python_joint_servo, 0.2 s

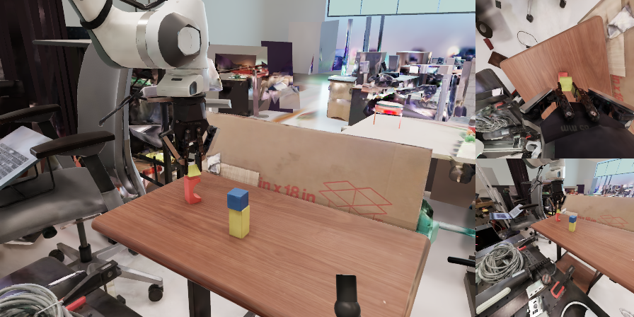R joints 28 29 -11 -108 6 135 125, 599 198 85, -1 0 -100, 93 -36 -1, 29. Camera 91 -318 369, 75 57 -34, 61 -80 0
arm.servo_j([0.496, 0.507, -0.191, -1.881, 0.109, 2.364, 2.187])
arm.gripper.move(0.029)

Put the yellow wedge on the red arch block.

arm.servo_j([0.491, 0.526, -0.186, -1.884, 0.115, 2.388, 2.180])
arm.gripper.move(0.000)
